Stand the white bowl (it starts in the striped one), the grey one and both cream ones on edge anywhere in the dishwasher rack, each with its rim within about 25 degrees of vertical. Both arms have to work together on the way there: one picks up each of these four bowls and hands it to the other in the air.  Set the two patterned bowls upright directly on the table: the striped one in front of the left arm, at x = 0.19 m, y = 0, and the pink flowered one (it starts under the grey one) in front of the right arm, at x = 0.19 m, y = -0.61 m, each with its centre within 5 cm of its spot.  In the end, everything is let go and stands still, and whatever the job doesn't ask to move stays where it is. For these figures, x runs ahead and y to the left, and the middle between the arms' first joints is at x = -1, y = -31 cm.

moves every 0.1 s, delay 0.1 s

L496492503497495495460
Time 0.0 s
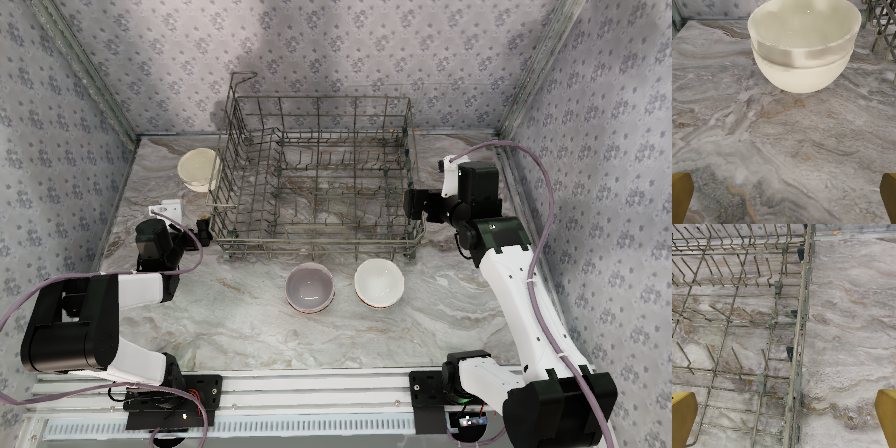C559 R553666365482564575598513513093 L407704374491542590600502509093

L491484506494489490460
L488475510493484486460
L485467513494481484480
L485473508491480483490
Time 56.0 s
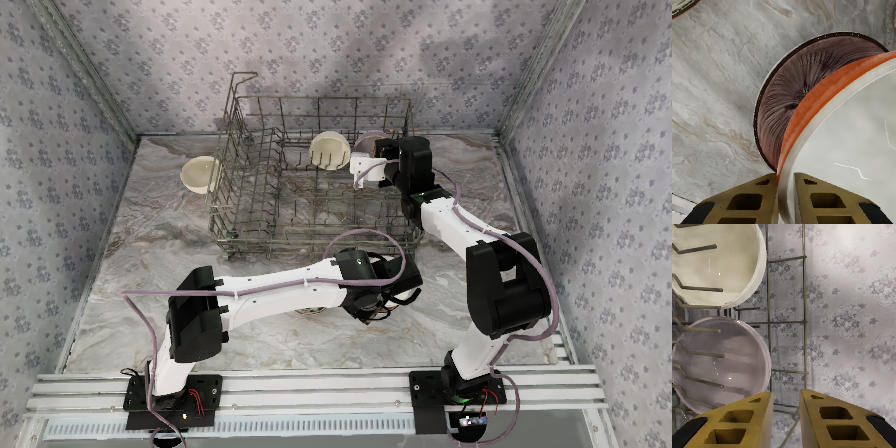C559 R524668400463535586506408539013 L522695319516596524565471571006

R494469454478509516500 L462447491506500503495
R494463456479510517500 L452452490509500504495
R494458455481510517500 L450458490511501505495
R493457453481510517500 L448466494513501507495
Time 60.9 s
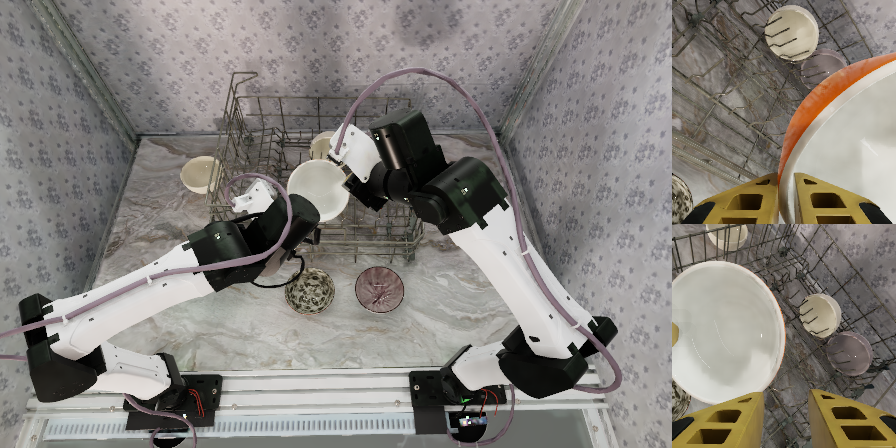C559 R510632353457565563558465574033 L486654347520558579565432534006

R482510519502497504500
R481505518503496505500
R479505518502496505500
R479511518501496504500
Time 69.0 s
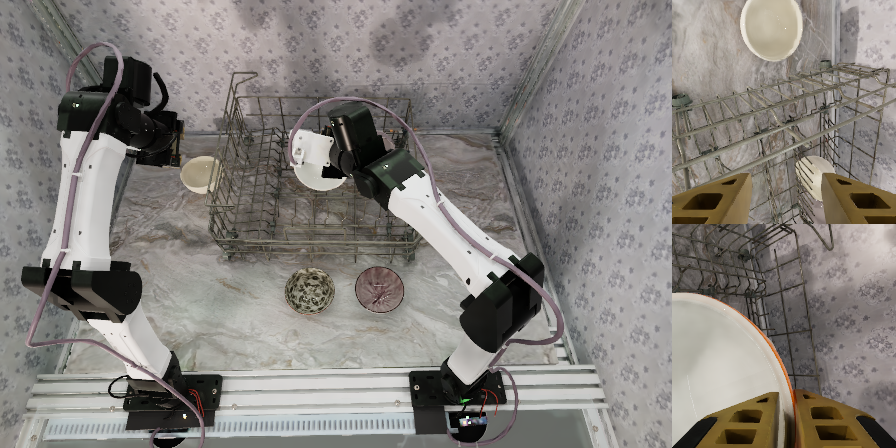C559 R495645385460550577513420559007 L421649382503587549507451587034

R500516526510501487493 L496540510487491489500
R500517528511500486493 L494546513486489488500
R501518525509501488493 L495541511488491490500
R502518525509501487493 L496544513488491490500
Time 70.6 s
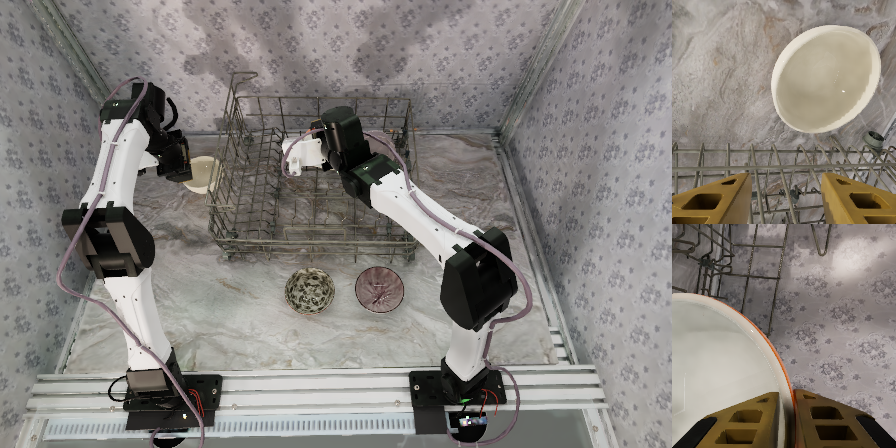C559 R492653401464538585481407533007 L411685398508596527477475594034

R502521514504503495493 L502525501494495493500
R503520513504503495493 L502527499492495493500
R503521513503503495493 L502529498491496493500
R503521513503504495493 L502529498492496493500
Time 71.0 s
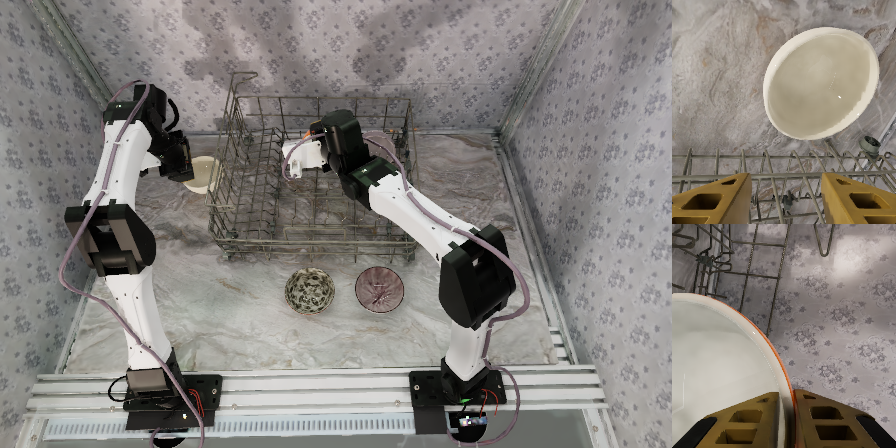C559 R491655402464536586479407530007 L411688400509596527475476594034

R503521513503504495493 L503524498493496494500
R503520512502504495493 L503519497494496494500
R504519511502504495493 L503519496493496494500
R504518510502504496493 L503519495493497494500
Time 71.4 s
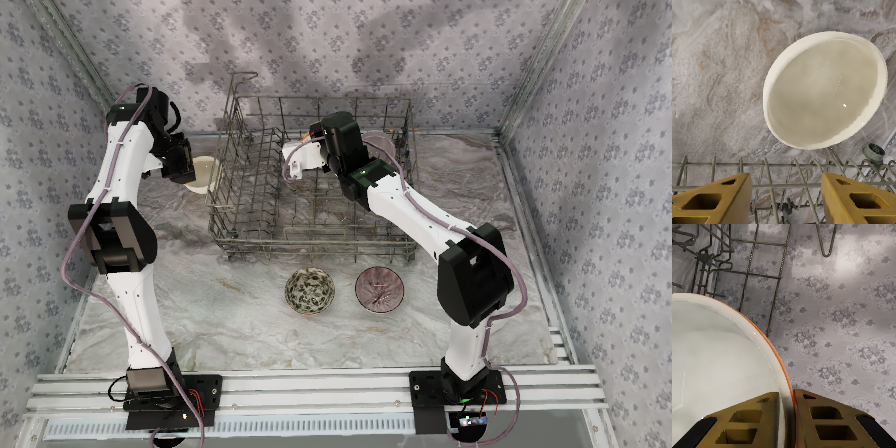C559 R491656403464536586478407529007 L411689401509596527474476594034

R505516510502504496493 L503518495493497494500
R505517509501504496493 L504516494494497494500
R505516509501504496493 L503515494494497494500
R504515508500504497493 L503514494494497495500
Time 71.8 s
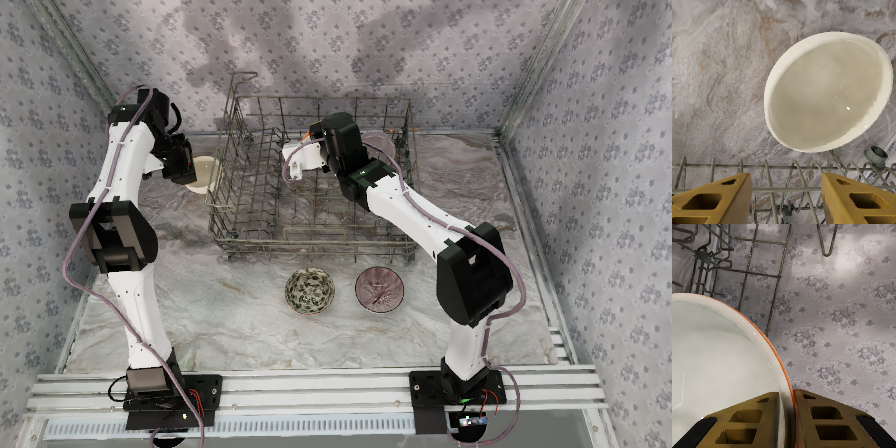C559 R491657404465535587477407528007 L411691401511596526472478594034

R504511505500503498493 L502512494495498497500
R502504503 L502508495496499498500
R501498501 L502503495
R500496500 L501503495
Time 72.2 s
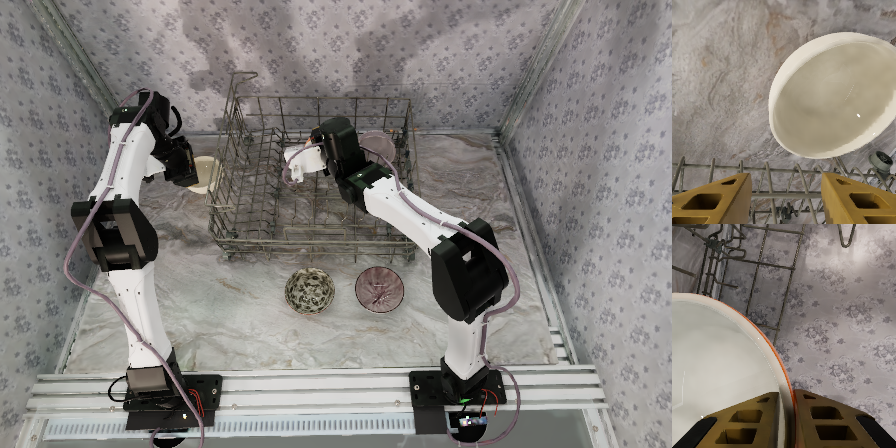C559 R492661405468536588475408529007 L412693401513596524470481593034

R499497500 L500503495
R499498499 L500503495
L500502496
L500501497
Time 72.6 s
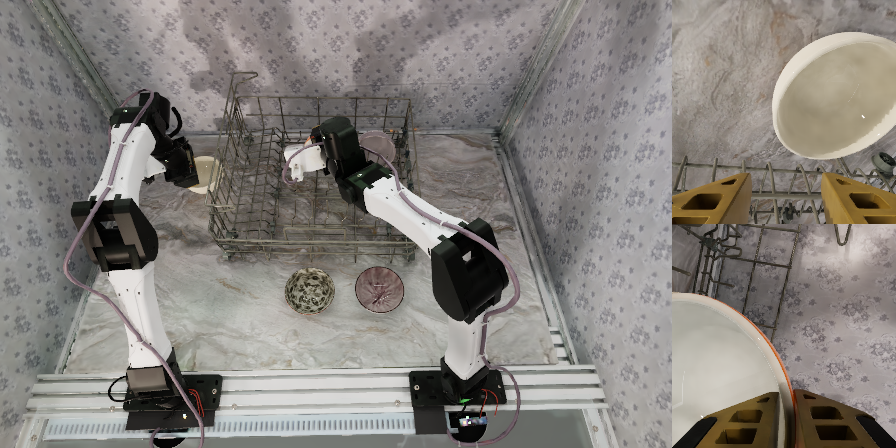C559 R492661405468535588476407529007 L412694400514596523470482594034

L500501498
hold
hold
hold
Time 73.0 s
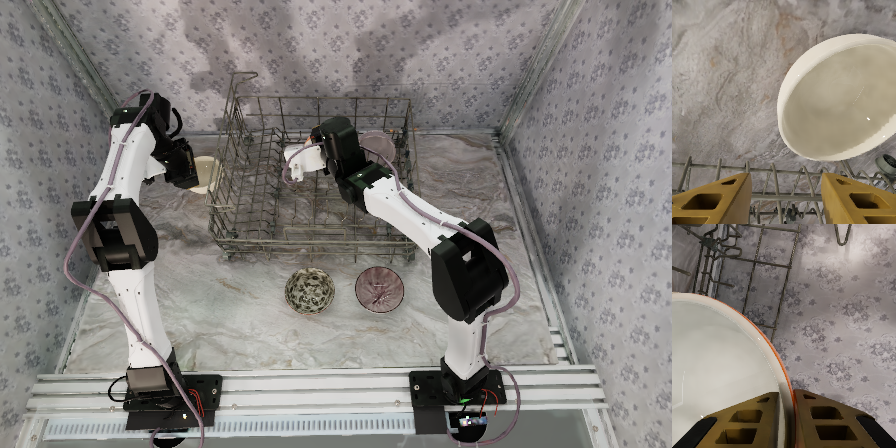C559 R492661405468535588476407529007 L412694400514597522470483594034

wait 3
R499512498 L500508501
R500526496500498501493 L501517502
R500539496 L502523505
R499545495 L502521512505500500500
R497525498502498502493 L502509516508500500500
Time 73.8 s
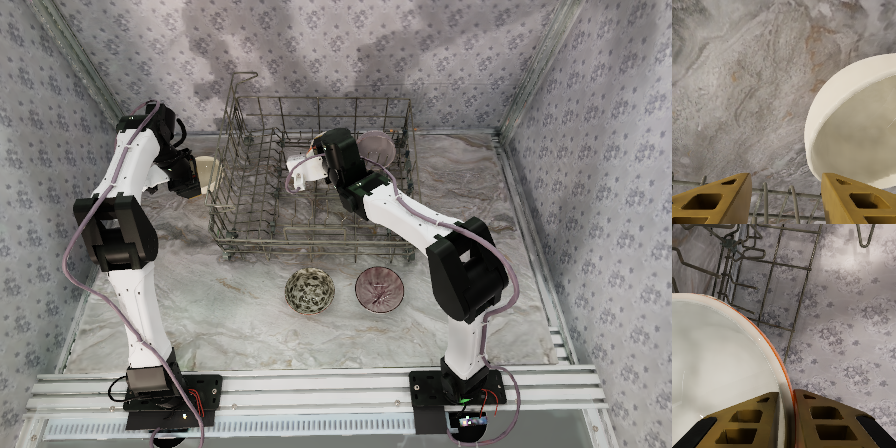C559 R493672403469538587474409531007 L412703396514598515470490595034

R496520503502499503493 L503507518509500500500
R495520505501499503493 L504505519509500500500
R496525504 L505506517508500500500
R497526502 L504501516507500499500
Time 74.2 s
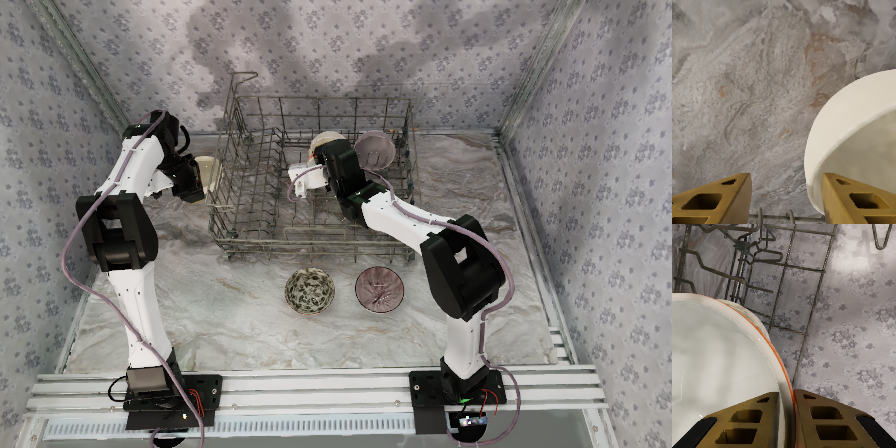C559 R493676404468536588475408529007 L412708398514598517470488594034

R498525503496499501493 L504502515506500499500
R498520504496499502493 L504503514506500499500
R499518505495499503493 L505505514505500499500
R498516505495499503493 L505507512504500499500
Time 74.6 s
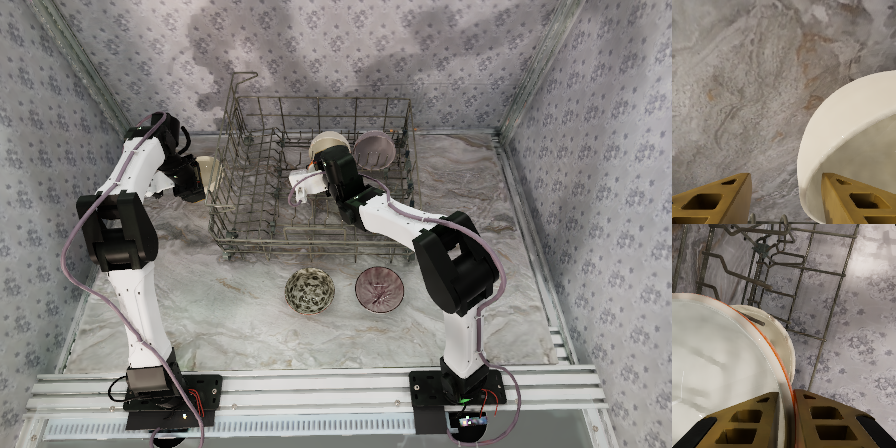C559 R493682405469539587474409532007 L412709399514597519469486594034

R498514505495499503493 L505506512504500499500
R497512505495498503493 L505505512504500499500
R496511505495498504493 L506506511504500499500
R496510505495499504493 L506506511504500499500
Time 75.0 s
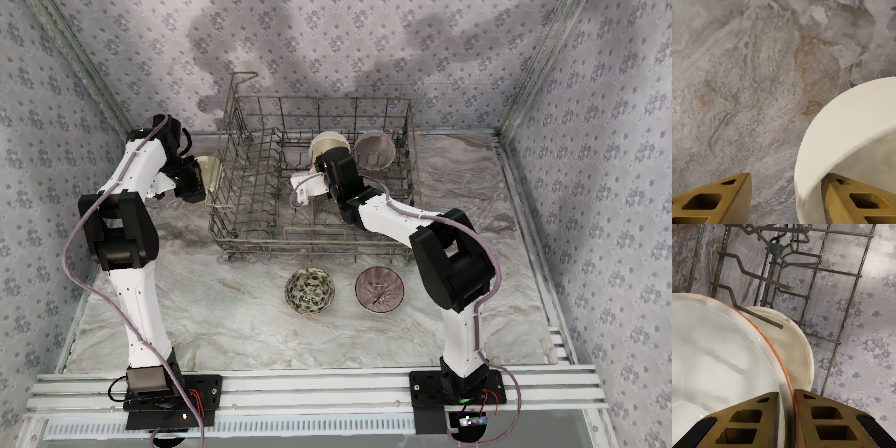C559 R493685406469541585474410534007 L412711400514597519469486594034

R496509504496499503493 L506504510504500499500
R496507502496499502493 L506502510504500499500
R497506501496499502493 L506501510504501499500
R497505501497499502493 L506500510504501499500
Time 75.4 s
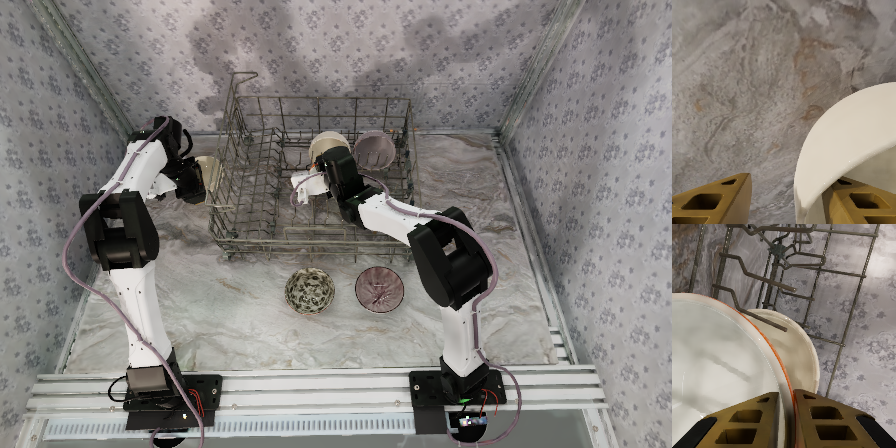C559 R493686406468542585474410535007 L411712400514597519469486594034

R497505501496499502493 L506500509504501499500
R497506501496499502493 L506500508503501499500
R498505501497499502493 L505500505
R499505500 L503500503
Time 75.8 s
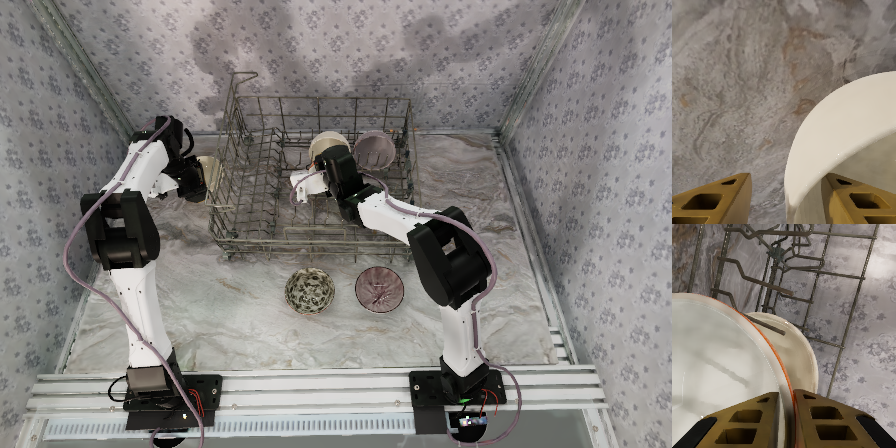C559 R492686407467543584476410536007 L413712402515597521470484594034

R500505499 L500499502
R500503499
R500502499
hold
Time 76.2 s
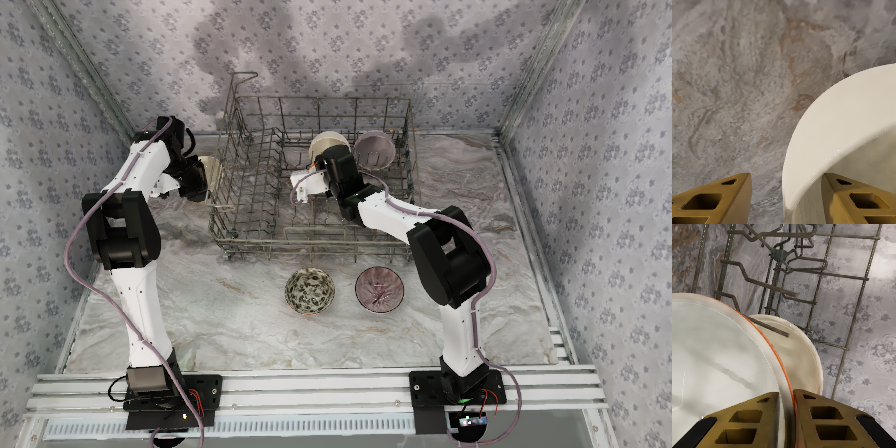C559 R493687407467543584476410537007 L413712402515596522470484594034

hold
R500502499
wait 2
L499498501
L500498501
L500498501
R500502499499500500514 L500498502501500501466
R500502499499500500507 L499498502501500501466
R500502499499500500505 L499498501501499501487
L499498501501499501495
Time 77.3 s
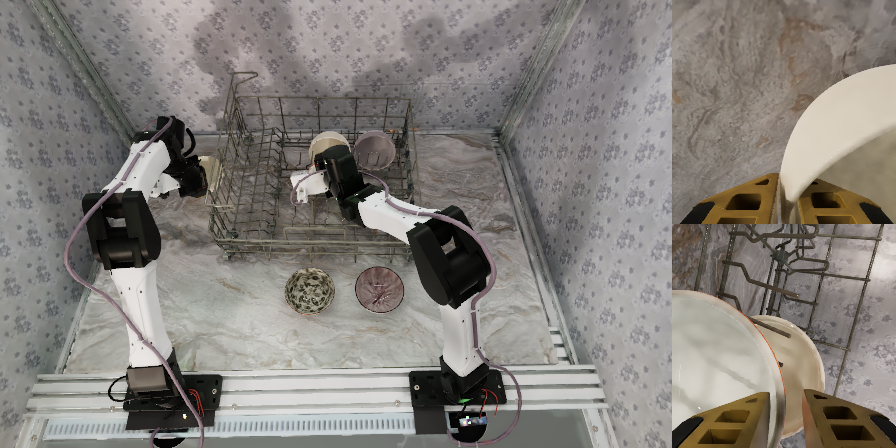C559 R492687407467544584476410537014 L413712402515596522470483594006

L499499501500500501495
L499499500500500501495
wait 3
R504494489
R509488478
R515475462497503504500 L500485500
R520459451494506510500 L500471500
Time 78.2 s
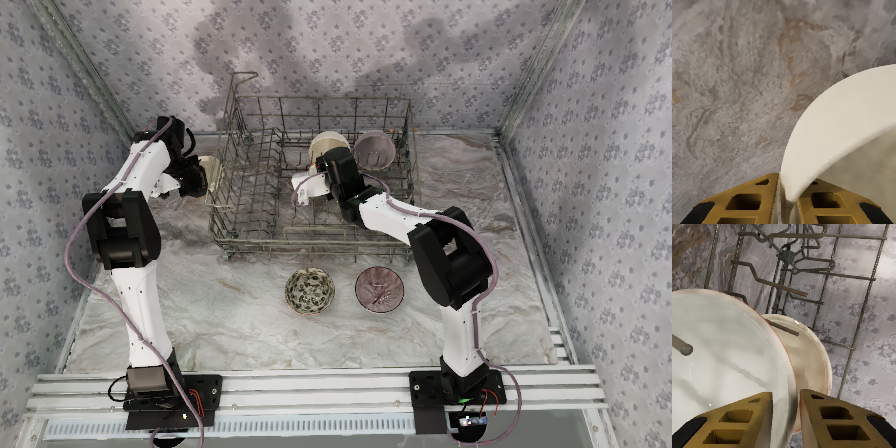C559 R495688403467545583477411540014 L413712402515596522469484594006

R517447448492509515500 L500452494
R514449448489511517500 L500440486
R515463450485512516500 L499434474504503501495
R518476452481513515500 L498426465508506503495
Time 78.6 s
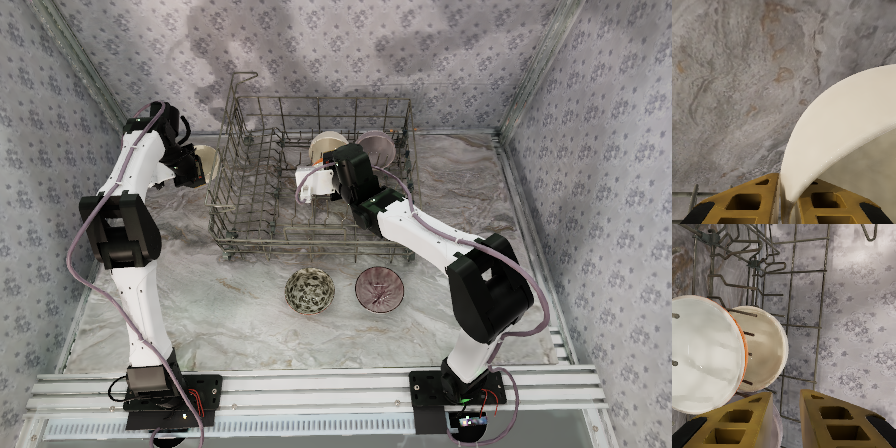C559 R497667390463542583497410544014 L413700402515596523469483594006

R519478455480514515500 L498417460515510504495
R515483468485511510500 L498432471515509504495
R514475469487511511500 L498436473517512505495
R515471466487512513500 L497442474518514507495
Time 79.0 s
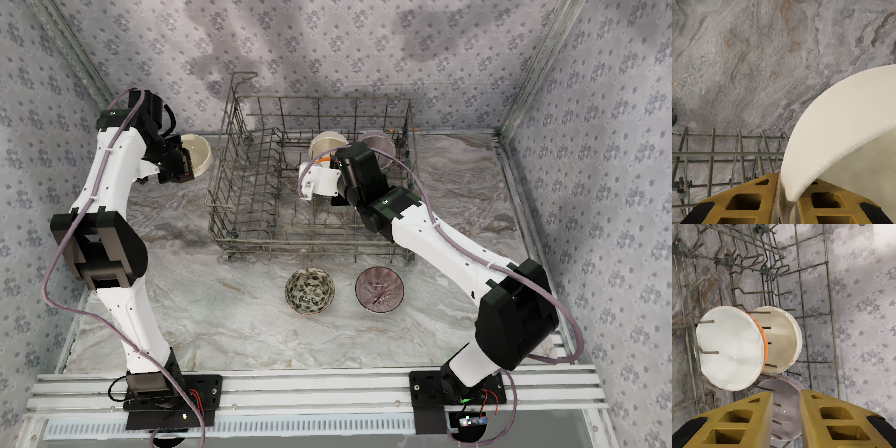C559 R500661380464550579514420558014 L414680392514593533476471593006

R516465460486513515500 L496440470520516508495
R517457456486513517500 L497428470525517509495
R518456455486514517500 L498421471528518510495
R520459453484514517500 L504423470528519511495
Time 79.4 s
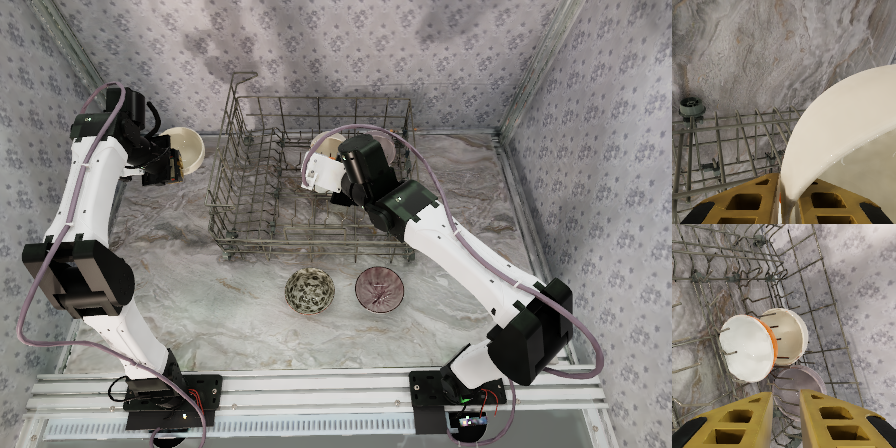C559 R502648371462553576534432564014 L414664381513589543491458590006

R521462451483514516500 L510430469527520512495
R523462448483513515500 L523441467524521512495
R524460444483513514500 L534448465523521512495
R521474457487510509500 L543460470521520512495
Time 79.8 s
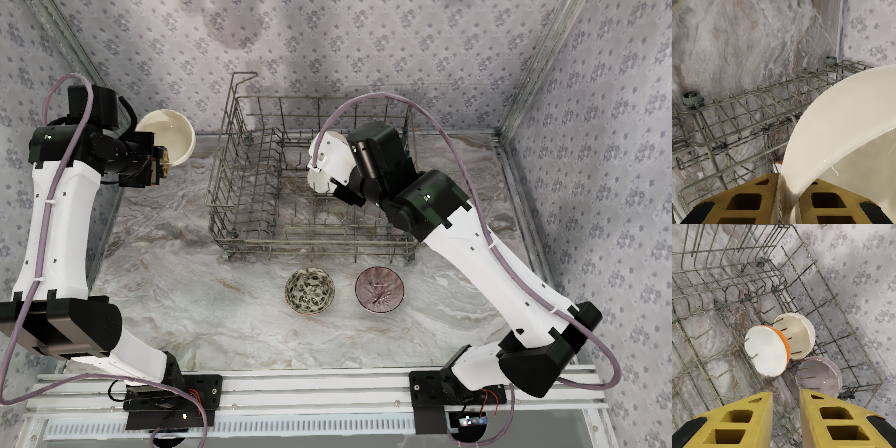C559 R504632358459555572553450568014 L420647370514581557510441580006

R519491471491508503500 L541470476519517511495
R518507484493506497500 L535477483518513511495
R514510490495504495500 L519480496516508508495
R511505492498503496500 L520482499517507507495
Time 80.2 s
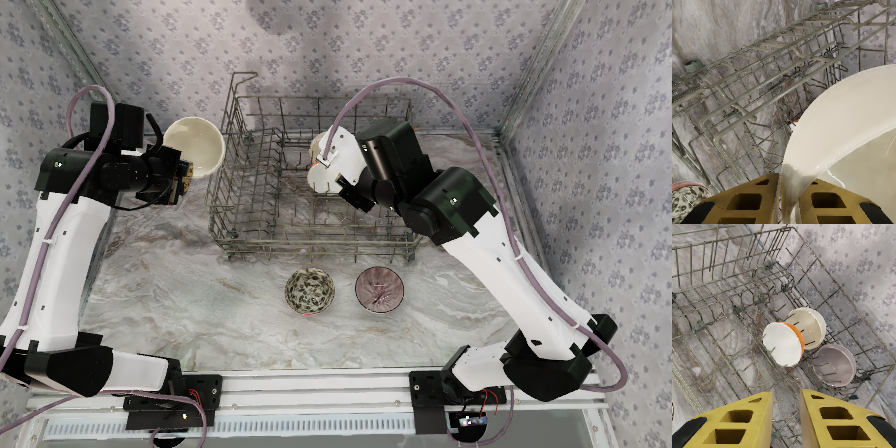C559 R507629353459559570559458569014 L435645360519579559530438573006

R509502494500502497500 L525484500518507507495
R508500495 L533485496519509507495
R506499496 L525481499518507504495
R505499496 L522481502518505502495
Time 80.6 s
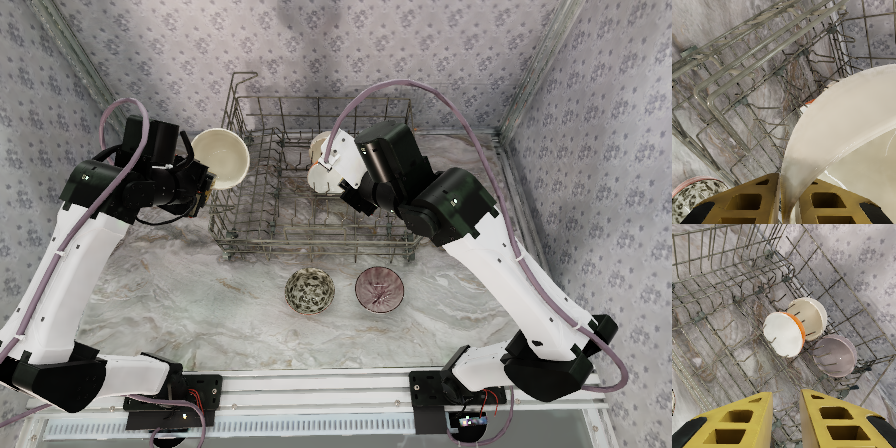C559 R509630352462560571559457568014 L446648356520578559543439566006

R502501498 L524484504518505502495
R500504500 L533488501518507503495
R499505501 L527484502516505501495
R499504501 L525484504516504499495
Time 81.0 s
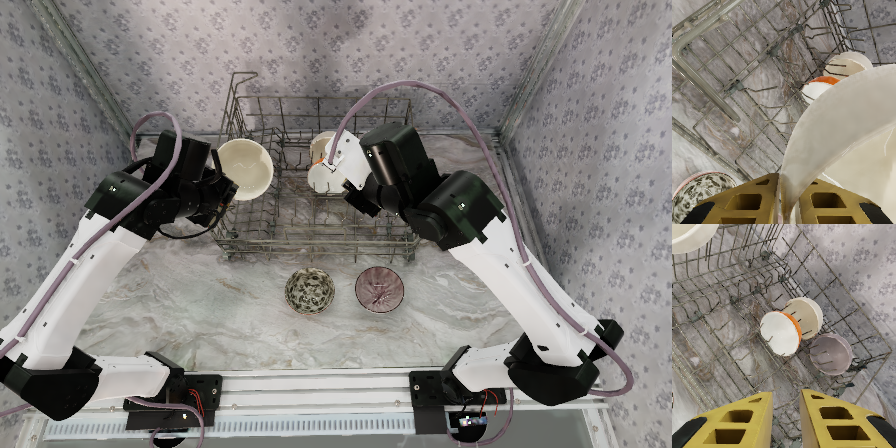C559 R509629351462559571559456568014 L456651353522577560554440559006

R499502501 L527485505515503499495
R499502501 L534490503514504500495
L528489504513503498495
L528493507511502498495
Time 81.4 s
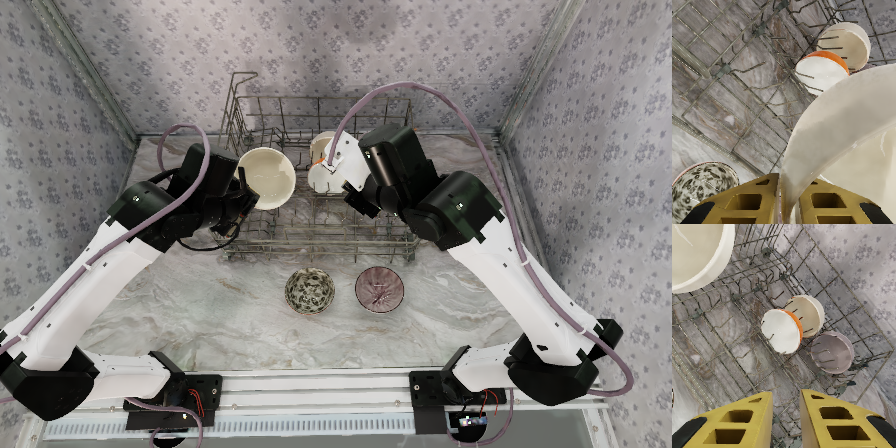C559 R509630351463560571559456568014 L465651350525575561560439551006

L531497508510502499495
L535499507509503499495
L532496506509503497495
L526492508509501496495
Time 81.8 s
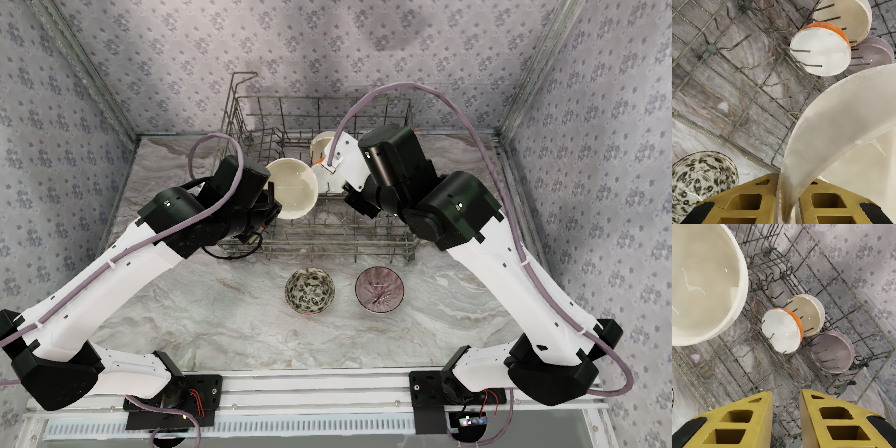C559 R509630351463560571559456568014 L475656348526577559567442547006

L522489509510499495495
L522489509510499495495
L521488509509500495495
L518486510509499494495
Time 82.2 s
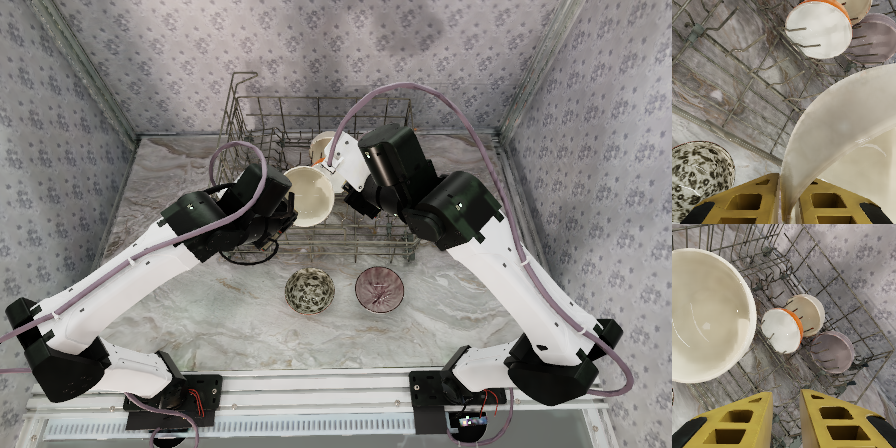C559 R509630351463560571559456568014 L480658347526577558569443545006

L515484511509498494495
L515482510510498493495
L515480510510498493495
L515480511510499493495
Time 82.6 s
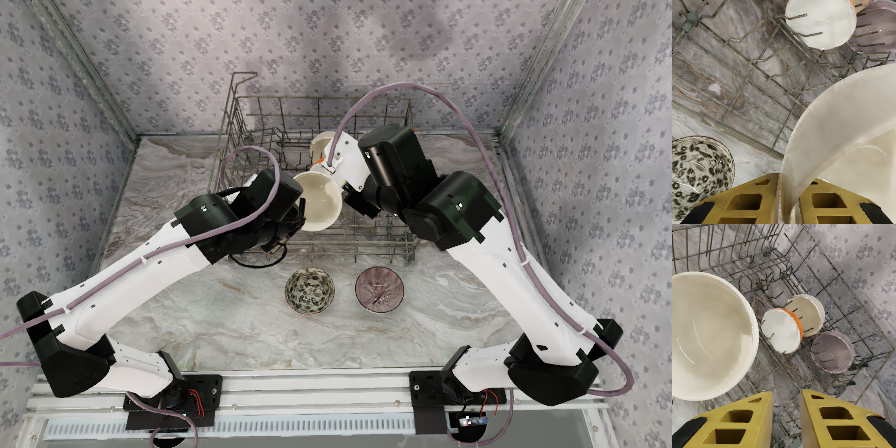C559 R509630351463560571559456568014 L483660346526578557570444544006

L515481511510499493495
L512479512510498493495
L510477512510498492495
L508476513510497492495
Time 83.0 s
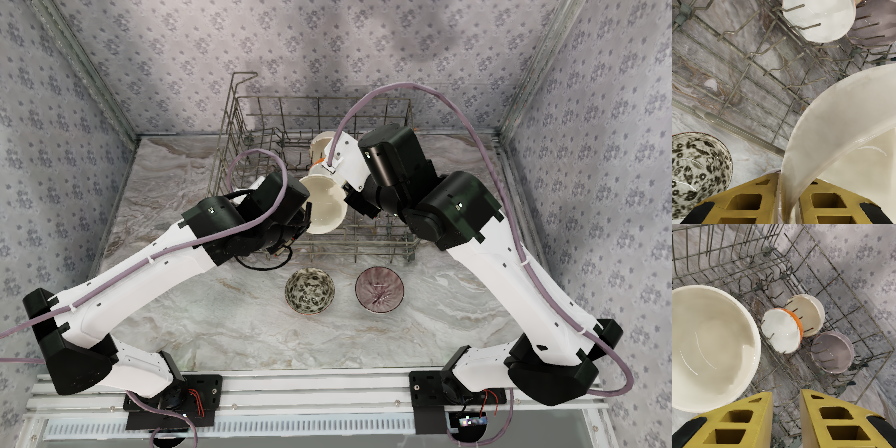C559 R509630351463560571559456568014 L485661345526578556571445543006

L508476513510497492495
L508476513510497492495
L508476513510497492495
L507478512509498493495
L506481509507499494495
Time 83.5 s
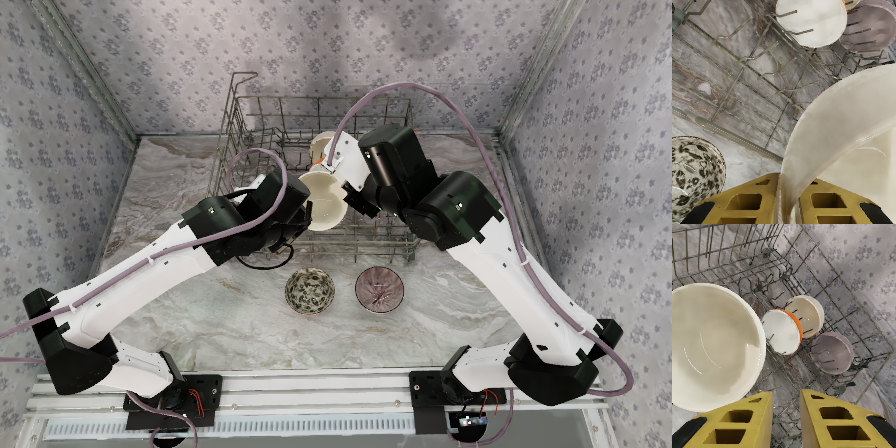C559 R509630351462560571559456568014 L485659347527575560569441542006

L504486506505499495495
L502491503503500497495
L501495501
L500497499
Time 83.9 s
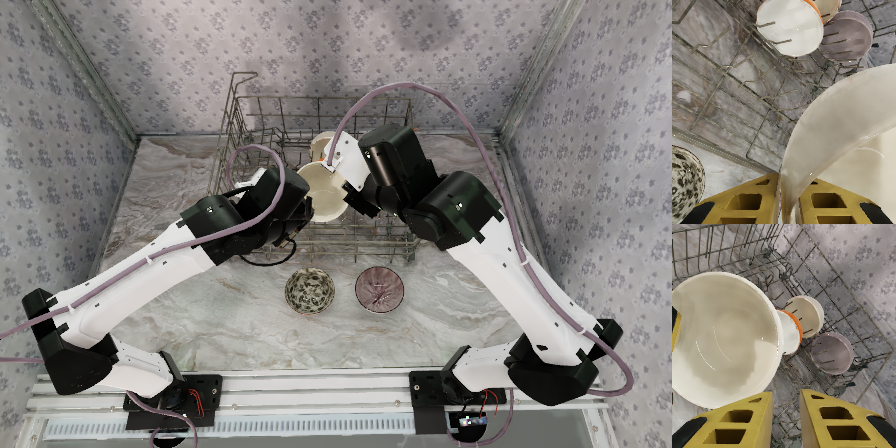C559 R509630351462559571559456568014 L487656349529571564567437540006

L499498498
L499498498
L499498498
L499498498
L499498498
L499498498
L499499499
hold
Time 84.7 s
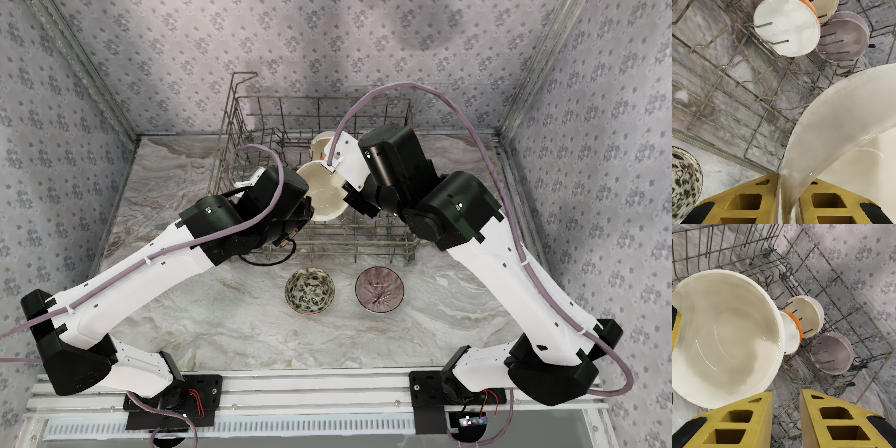C559 R509630351462559571559456568014 L487656349530571564566436540006

hold
hold
hold
R493508510500501499520
R487514517501501499520
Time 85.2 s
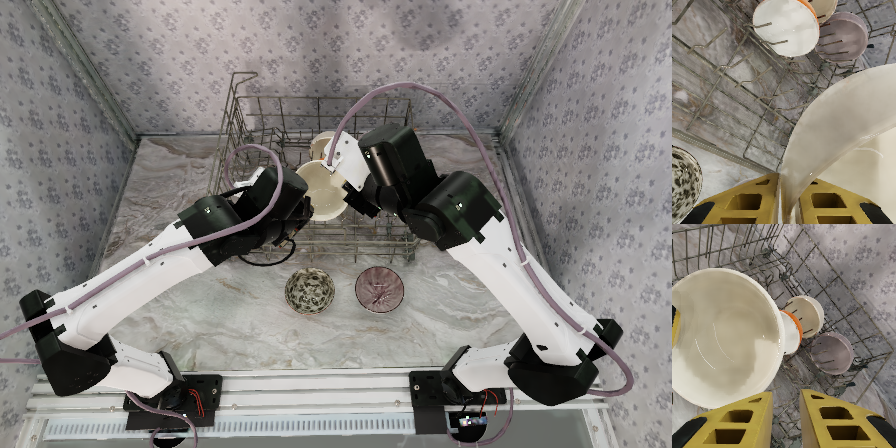C559 R509630351462559571559456568023 L487655349530571564566436540006

R483519522501501498510
R486516519
R489511518
R493507517
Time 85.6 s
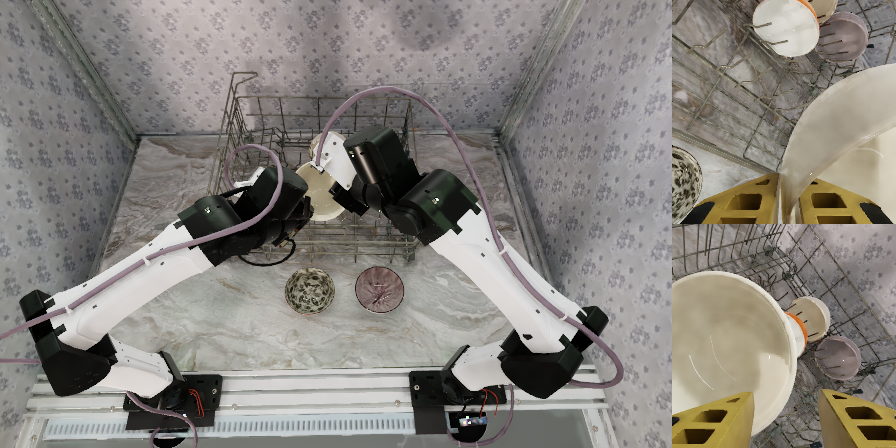C559 R505635356463560571558456568033 L487655349530571564566436540006

R493508516
R494510516
R494510514
R494509513
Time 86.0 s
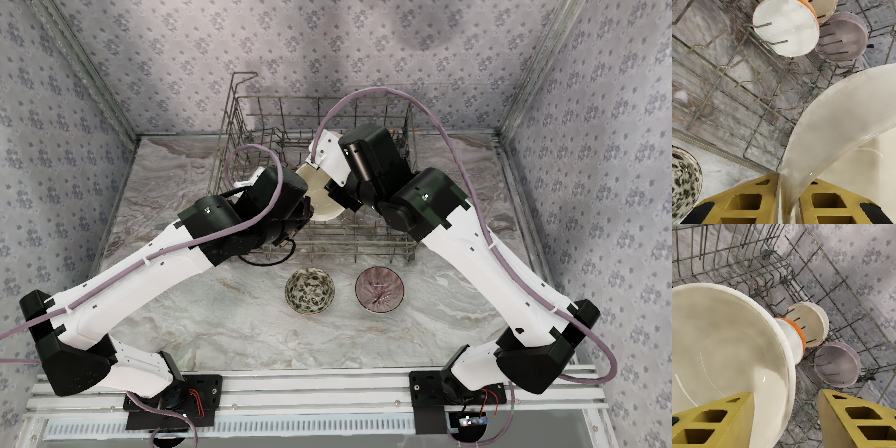C559 R503637359463559572558455567033 L487655349530571564566436540006

R495509512
R495509512
R496509511
R496508509
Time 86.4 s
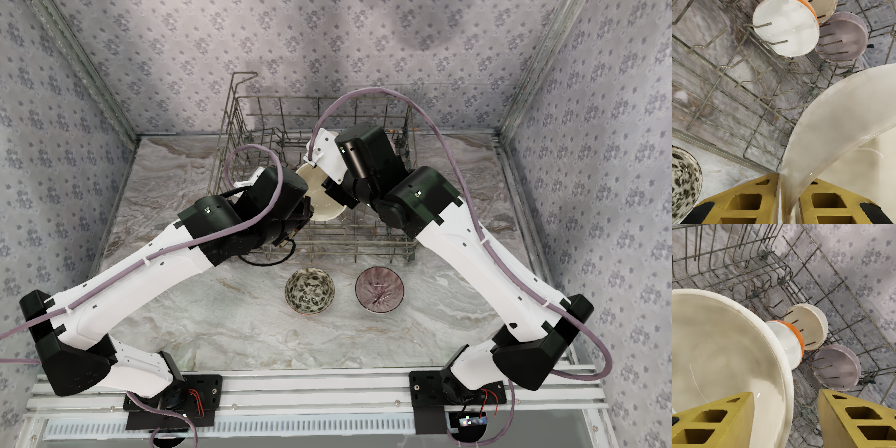C559 R502639362464559572559454567033 L487655349530571564566436540006

R497506506
R498506505
R498505504
R498506504
